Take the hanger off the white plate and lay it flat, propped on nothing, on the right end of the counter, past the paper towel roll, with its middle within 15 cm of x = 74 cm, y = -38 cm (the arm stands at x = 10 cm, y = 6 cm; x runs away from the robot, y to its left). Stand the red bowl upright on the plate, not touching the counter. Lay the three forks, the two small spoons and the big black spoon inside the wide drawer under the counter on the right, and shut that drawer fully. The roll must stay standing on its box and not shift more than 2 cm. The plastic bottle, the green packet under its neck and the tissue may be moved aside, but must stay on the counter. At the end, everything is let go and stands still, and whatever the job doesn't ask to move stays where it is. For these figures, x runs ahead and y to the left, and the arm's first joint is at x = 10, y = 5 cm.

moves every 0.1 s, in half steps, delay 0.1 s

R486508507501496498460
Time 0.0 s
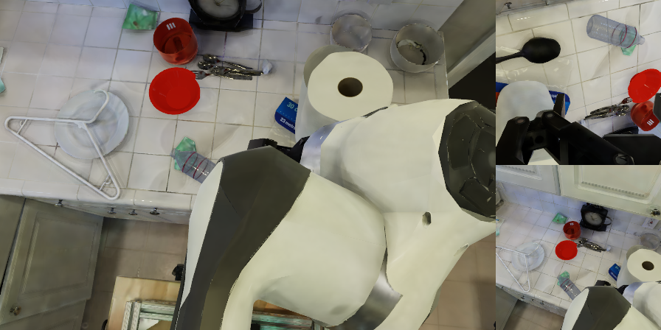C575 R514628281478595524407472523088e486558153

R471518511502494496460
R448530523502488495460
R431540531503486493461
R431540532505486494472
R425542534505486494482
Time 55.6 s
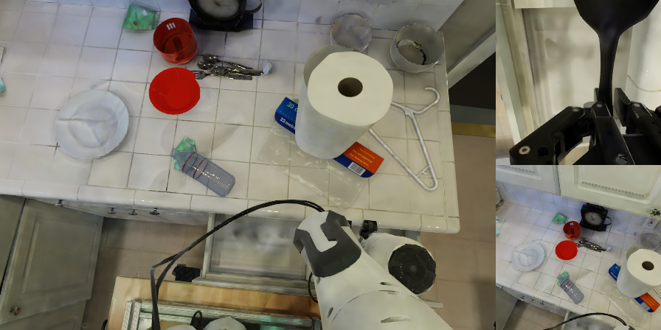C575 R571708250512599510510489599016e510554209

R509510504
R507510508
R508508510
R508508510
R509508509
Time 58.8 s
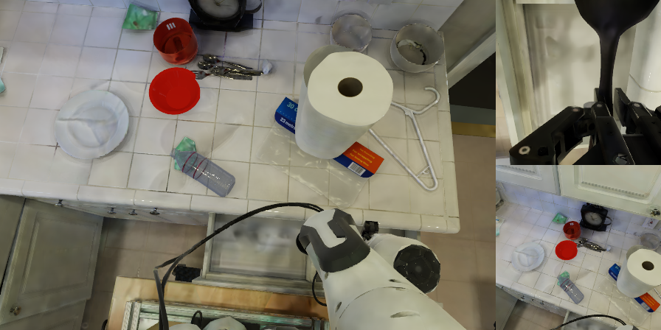C575 R572709250511599510507489599016e514555210

R525574489503482508490
R536598492505476513490
R541596501508478512490
R548606511512476516490
R546610519516474518490
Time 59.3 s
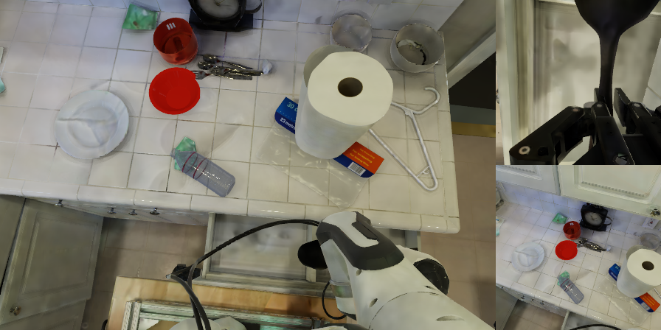C575 R575720246502599512495488599016e526561208

R540596522516476518490
R540600524516474518490
R541602527519470517490
R535588524516474514490
R539592526516470507490
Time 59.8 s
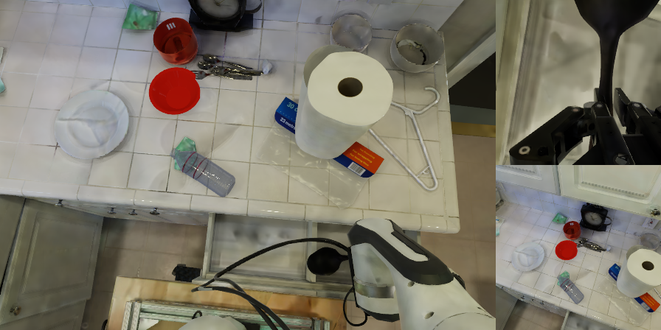C575 R580734247489597520481478596016e543573203

R540596529516466503490
R530576527513474501490
R529576528512472497490e562586475
R528572526510470492490e556582479
R527564523510474492490
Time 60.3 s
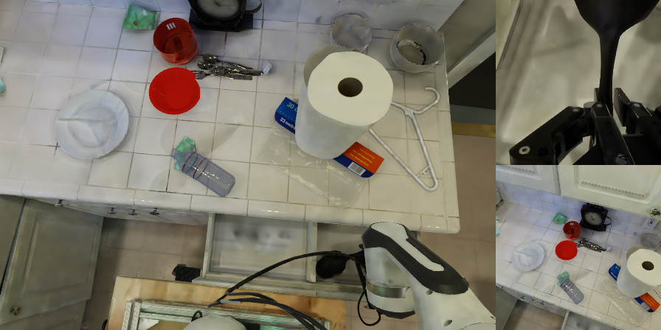C575 R586745250486596524463472589016e554585199

R523564521508480486490
R519560522507484484490
R514558522507484484490
R510552517506486487490
R506548516504490486490
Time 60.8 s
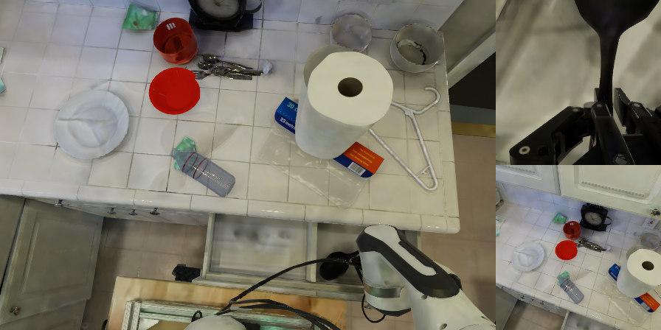C575 R588752252489596527452472583016e558592198

R505546513501494487490
R500544511499496487490
R498544510499498487490
R497542507499498487490
R495536506500498491490
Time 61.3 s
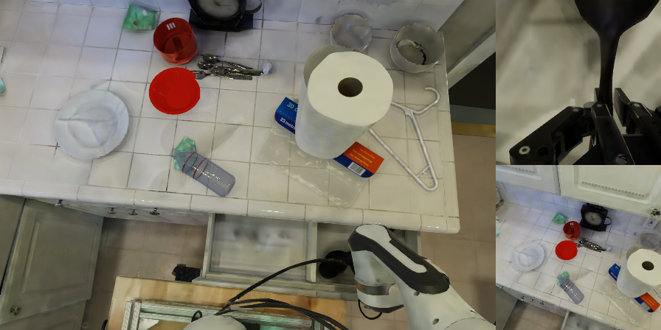C575 R589755254495596528449474582016e560596199

R493530506499496493490
R497526501498496495490
R498522499498498495490
R499522497498498495490
R499522497498498495490
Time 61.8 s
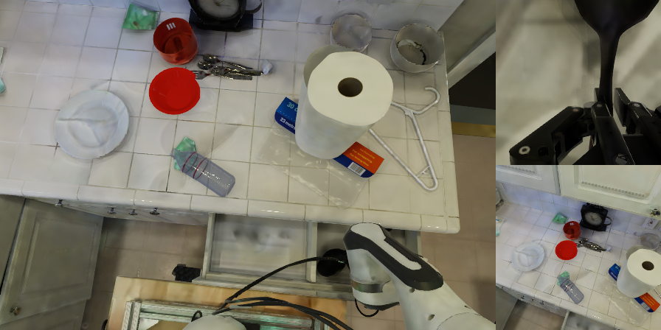C575 R588756255496596528449474582016e561598200

R496522498
R497516501
R501510503
R505502502
R505500502
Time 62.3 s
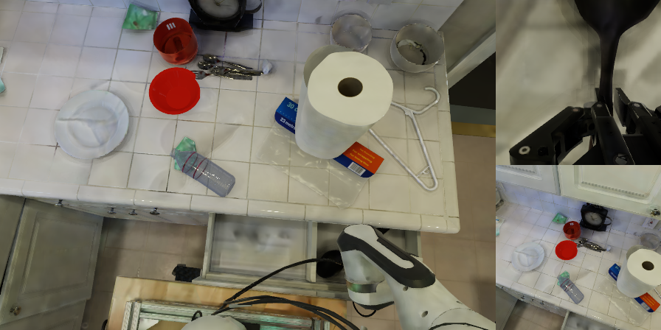C575 R588759254498596527447476581016e561600201

hold
hold
hold
hold
hold
R498498499500500500526
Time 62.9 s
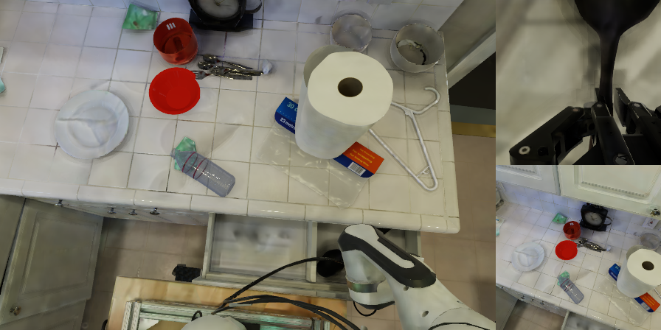C575 R589759255498596527448476582016e562600201

R498498499500500500526
R498498499500500500525
R498498499500500500516
R498498499500500500506
hold
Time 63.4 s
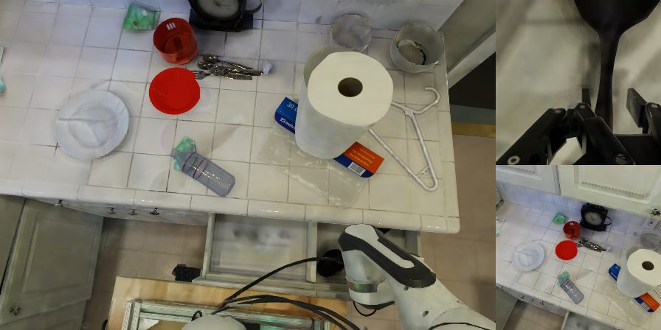C575 R589759255498596527448476582042e561599201

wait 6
R498476490
R497454481
R474432464487498501500
R449416448476496500500
R425414447466494502500
R411416454461494504500
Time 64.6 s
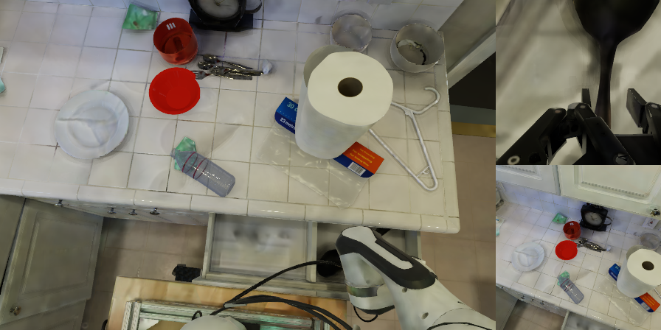C575 R584752249498598520446482582042e555591206

R409420464461494504500
R402406474463494503500
R394392477463496503500
R390376486465498504500
R389364498470498504500
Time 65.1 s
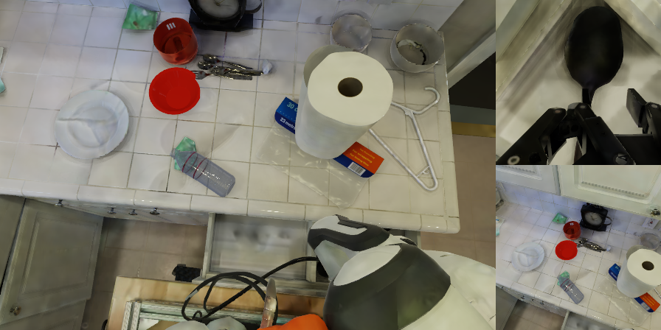C575 R567739245497600495442502581042e534573223

R387362517478498505500
R385366527486498507500
R384380538494498508500
R387390548501496507500
R400412552507496508500
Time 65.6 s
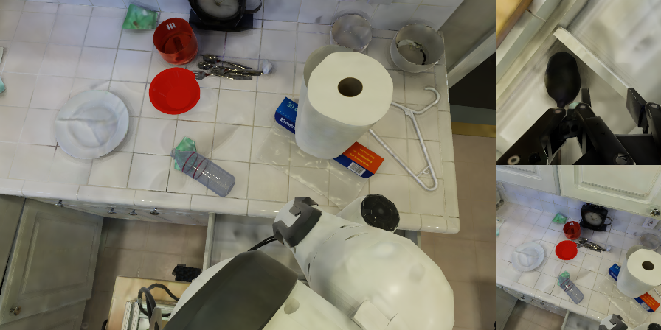C575 R549719251495599485440509580042e509558222

R415430554512498508500
R423444555514498508500
R443462540510500507500
R443466544512498508500
R439466552514498508500
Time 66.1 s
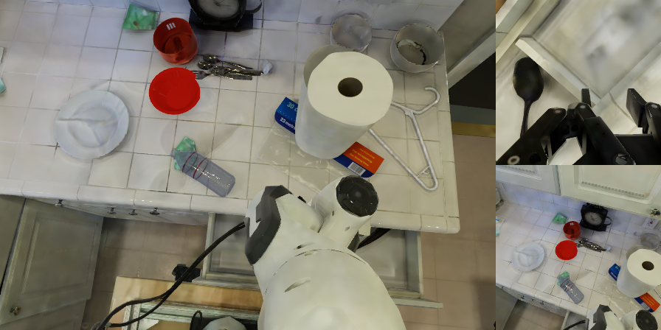C575 R535708262494600493438502579042e499551211

R433462562516498507500
R445468550513496506500
R444468552515494507500
R442468555516494507500
R436468565518494508500
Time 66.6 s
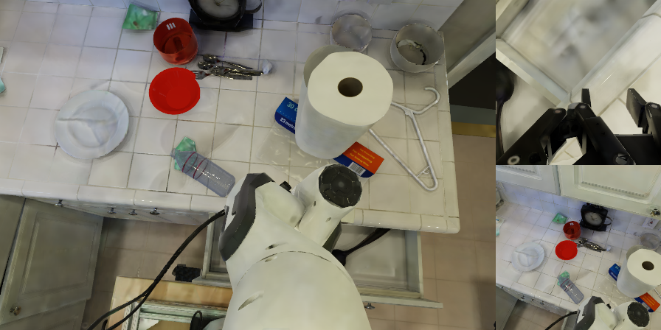C575 R525703272491600501439494579042e495550208

R448474551515494505500
R449474556515494505500
R446474561517494506500
R439474571519492506500
R451478559516492507500
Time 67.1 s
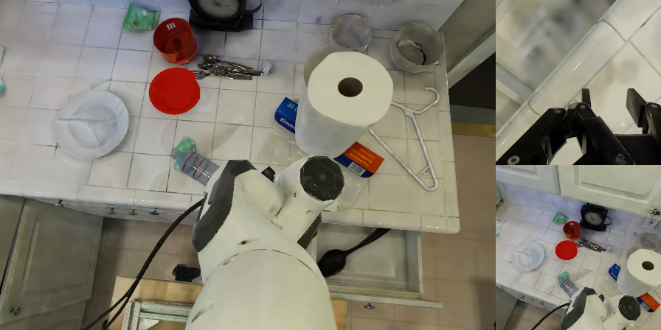C575 R515699282488599510438485577042e492550206

R450480563516492507500
R447480568516492507500
R439480578518490508500
R450486563515492507500
R448492567515490507500
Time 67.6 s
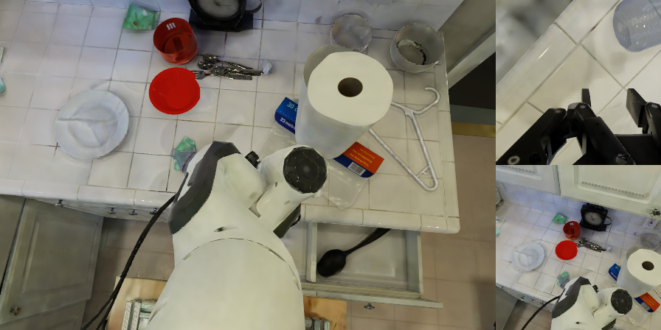C575 R504695292483597518437475573042e490550207

R447498570515490507500
R438500580516490509500
R450504567510490507500
R447508570512490508500
R445510574512490508500
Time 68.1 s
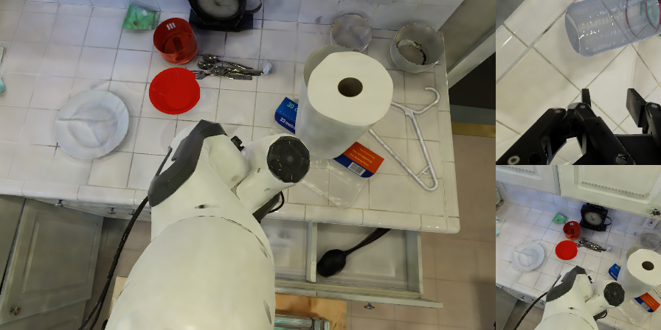C575 R495694301478595524436468569042e489550210

R435510582515488511500
R447510568512490508500
R446514572511490509500
R442518575513488510500
R432520583514488513500
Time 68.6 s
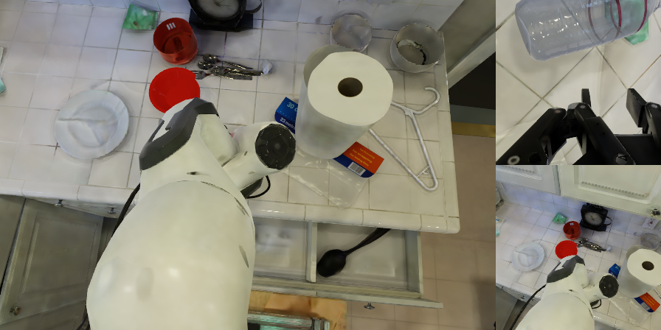C575 R485694312472591529435459564042e487553218

R443520569510488511500
R444520576510488511500
R443520582511486514500e490532570
R436518594512486516500e491538575
R448516577509488513500
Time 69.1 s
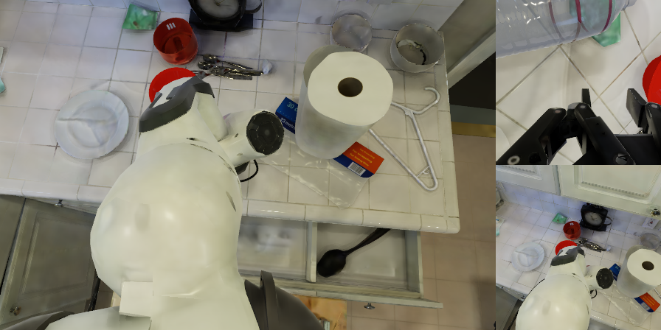C575 R475696323464588532434452558042e487556227

R455516581509488513500
R461516581508488512500
R464512580509488513500
R466512577508488510500
R472512562507490510500
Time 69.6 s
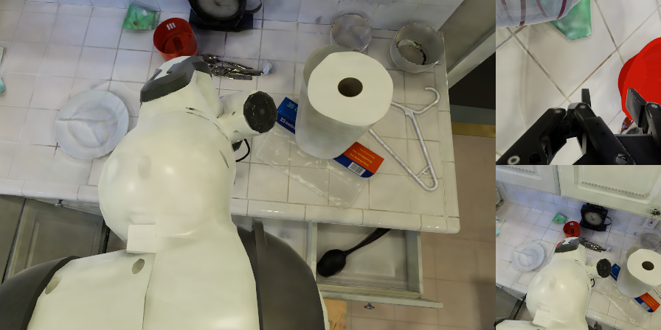C575 R469698334459585533433447553042e486561235

R475510555507492510500
R477510547506492507500
R479508541506492507500
R480506539506492507500
R480506535506492507500
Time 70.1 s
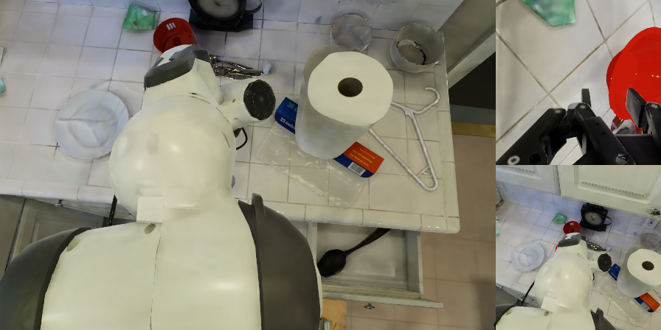C575 R467699340456584534434445551042e486564239

R480506535506492507500
R481506533506492507500
R482504529506492507500
R485504524504492506500
R487504518504492506500
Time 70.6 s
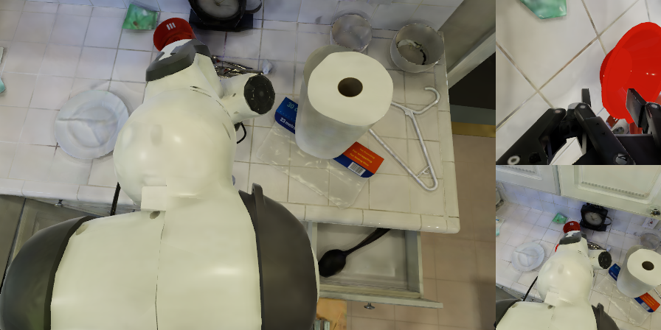C575 R465699344455583534434444549042e486565242

R488504517504494506500
R492504514503494503500
R492502514503494503500
R492502512503496503500
R496502509
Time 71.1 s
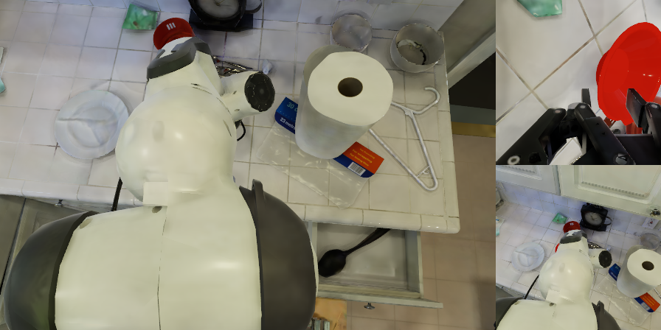C575 R464699345453582533433442547042e486566243

R498502505
hold
hold
hold
hold
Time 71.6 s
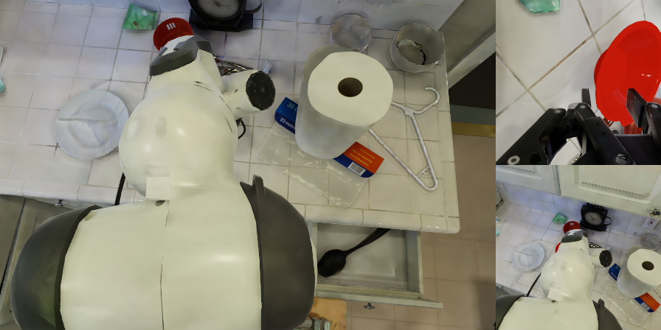C575 R464700346452581534433442547042e486567244

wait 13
R492512503
R483524508
R485526509
R485536515
R487540520
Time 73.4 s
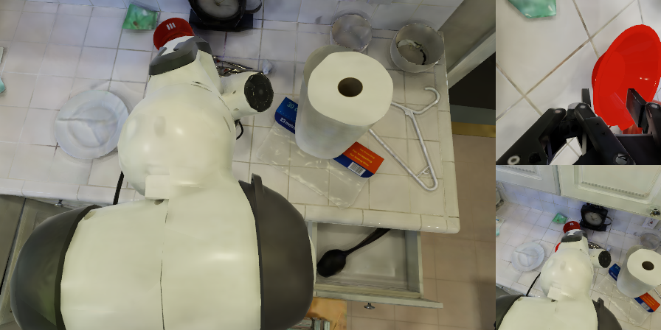C575 R462701345451581533434441547042e486568245

R488542523
R489540524
R492538523
R494536524
R494534524
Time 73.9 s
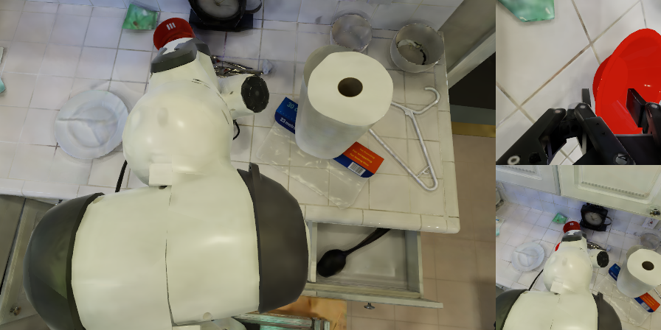C575 R459705347450580533435440546042e486570247

R495534522
R493534521
R496530518
R499526517
R501522513501502494500
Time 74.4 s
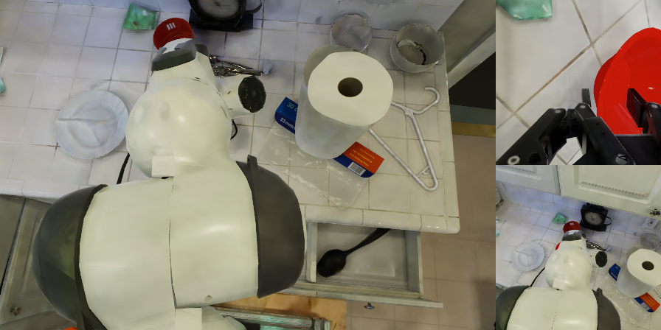C575 R458707348450580533435440546042e485572250

R502518514501502494500
R501518512501502494500
R501518512501502494500
R500516509
R499512506
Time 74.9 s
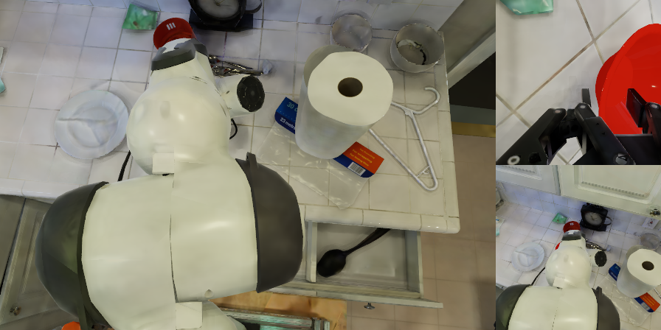C575 R458708349451581533434441546042e485573250

R500508504
hold
hold
R503496499
R503496499
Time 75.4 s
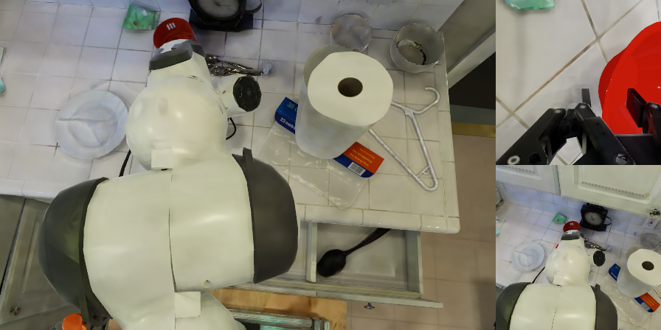C575 R458710350452581534433442547042e484574252

R501496498
R501496498
R501496498
R501496498
R501496498
R501496498
R501496498
R499496497
R499496497
R499498497
R497498497
R498500495
R498500495
R500500496
R500500496
R500500496499500502460
R500500496499500502460
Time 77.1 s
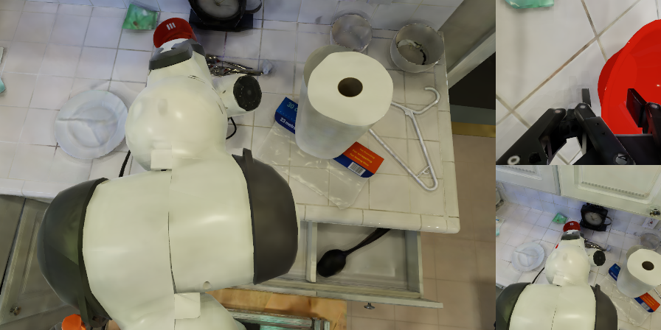C575 R458710350452581534433442547040e484574252

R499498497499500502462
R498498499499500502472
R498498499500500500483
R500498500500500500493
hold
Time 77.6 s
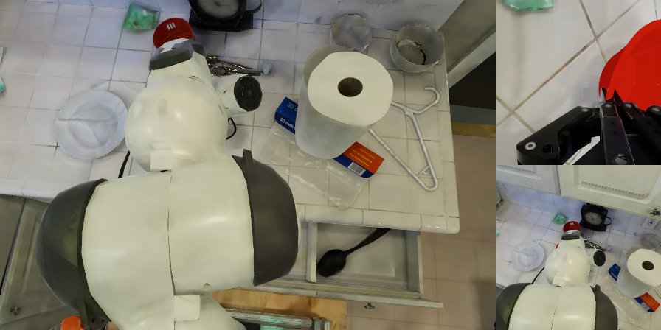C575 R458709350452581534434441547003e484574251

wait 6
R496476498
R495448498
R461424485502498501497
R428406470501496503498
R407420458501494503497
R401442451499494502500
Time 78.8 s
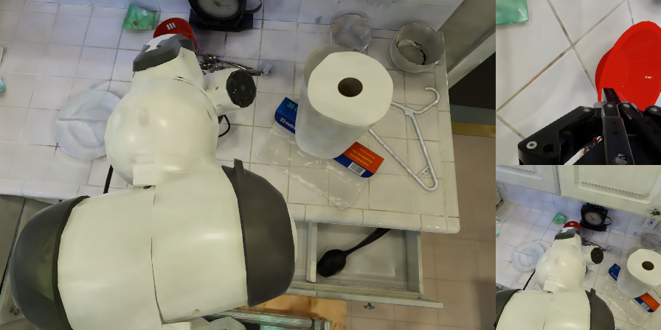C575 R452701349451580534435440547000e483569247

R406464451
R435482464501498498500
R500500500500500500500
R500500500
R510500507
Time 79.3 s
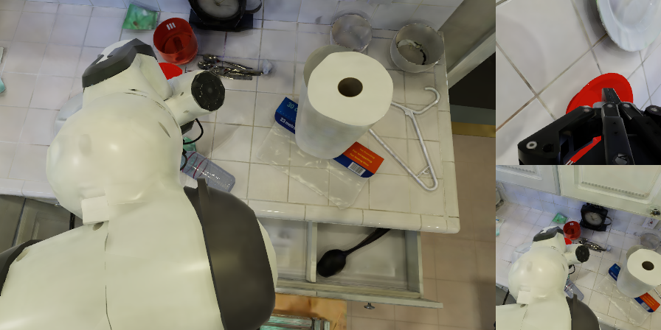C575 R439695342449580532434440545000e479565240

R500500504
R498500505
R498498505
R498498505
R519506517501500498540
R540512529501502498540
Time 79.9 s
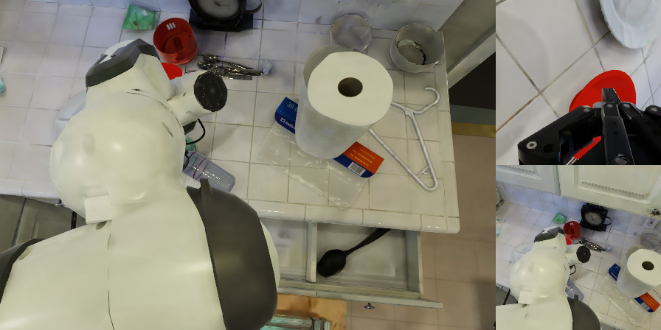C575 R439695342449580531434440545003e479565241

R563522541502502496538
R577532552502502495528
R559532544502500495519
R539544544502498496509
R522552545502496496500
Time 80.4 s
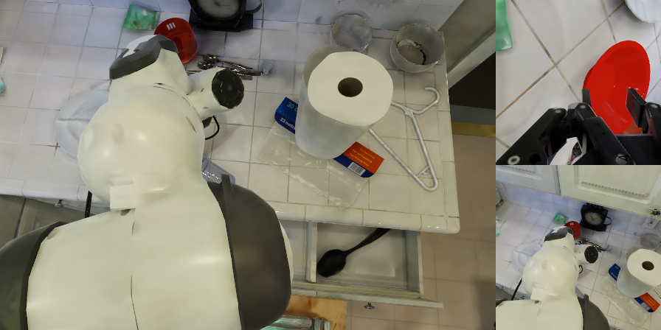C575 R450697347452580534436441548042e482567243

R511546538502494496500
R502548538502494496500
R498546534503494497500
R494542532503494497500
R494534528503494497500
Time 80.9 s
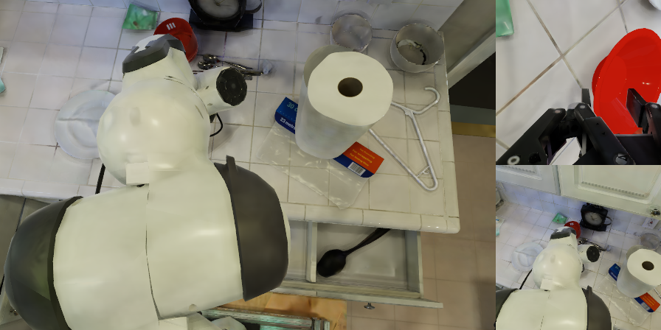C575 R450703350451581533435441548042e482571248

R493530525
R491528525
R489526524
R488528523
R488528523
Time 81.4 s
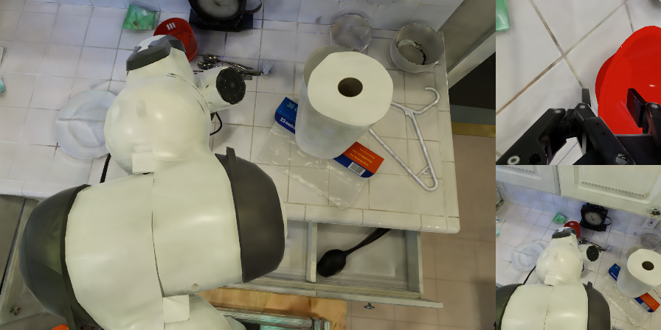C575 R449707352451581533435441548042e481574251

R490528522
R495524522
R498518519504500495500
R499514517504500495500
R500512515504500495500
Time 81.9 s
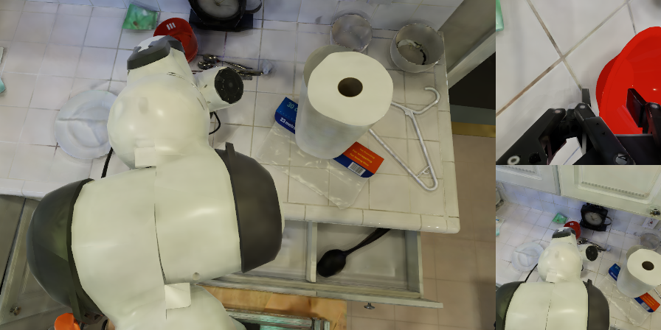C575 R447709353450581532435441548042e481576253

R500512515504498495500
R499512513
R500510509
R502506505
R501502503
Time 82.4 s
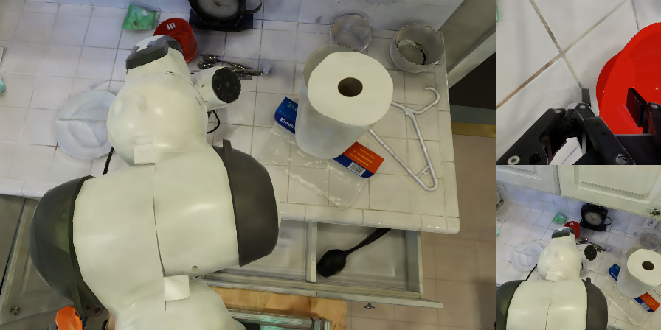C575 R447710354452581533433441546042e481577254

hold
hold
hold
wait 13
R501498498500500500460
R502498496500500500460
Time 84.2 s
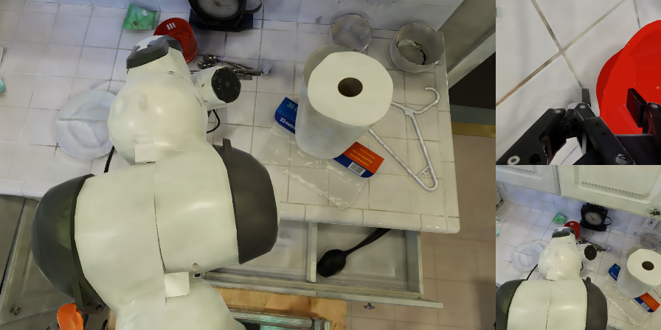C575 R447711355452581534433441546040e480578254

R502500496500500500462
R502500496500500500472
R501500498500500500483
R500500500500500500493
hold
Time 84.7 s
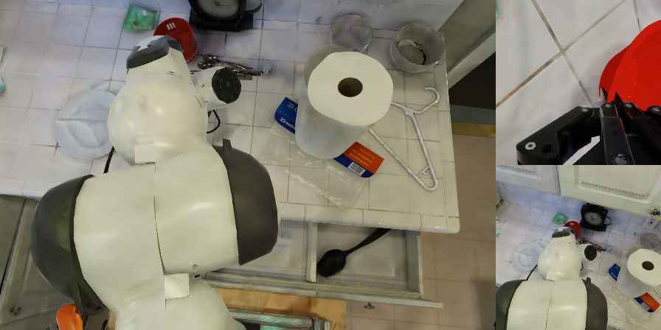C575 R447710355452581534434441546003e480577254

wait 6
R498482499
R496462498
R481436489
R465416480
R450426469497500503497
R448446464
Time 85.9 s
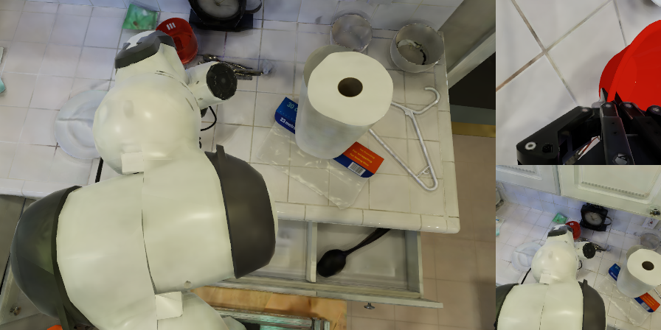C575 R443701354451580535434440545003e479573250

R455468462
R464484468495500502497
R475492478
R479494484
R481492489
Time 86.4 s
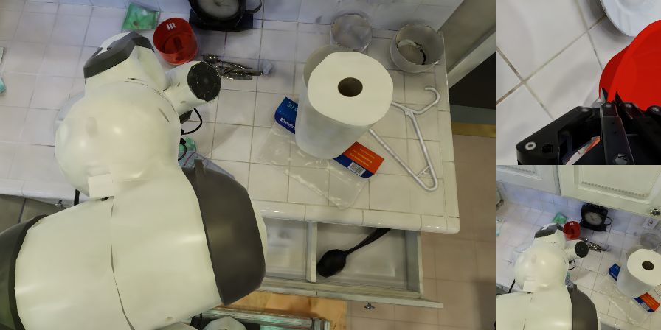C575 R436697349450580533433440544003e477569245

R480492491
R477490492
R477490492
R477490492
R485492495
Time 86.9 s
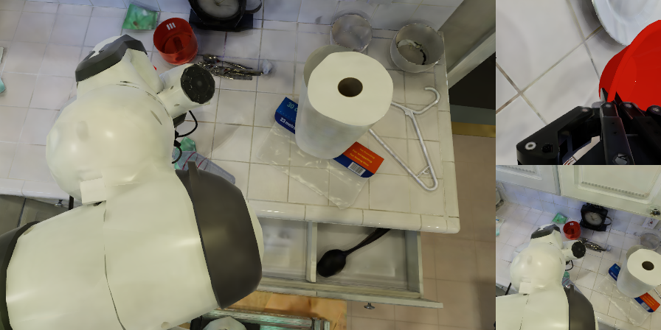C575 R434697347450580533433440544003e476568244

R490492498
R493494501
R495494502
R495494502
R495494502
R495494502
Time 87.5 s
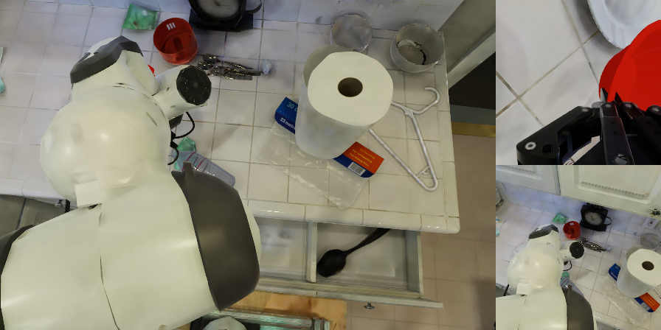C575 R432696346450580533433440545003e476568244

R497496501
hold
R504500502
R505500502
hold
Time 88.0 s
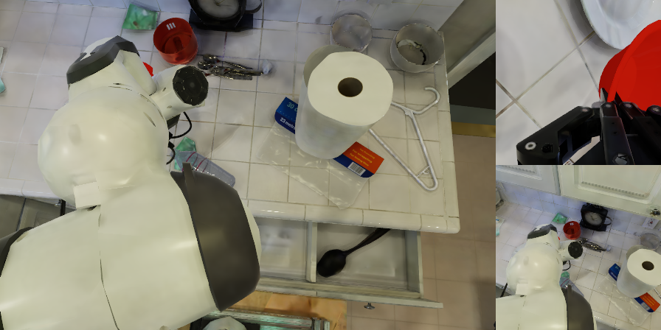C575 R432696347450580533435440546003e476568244

hold
hold
hold
hold
hold
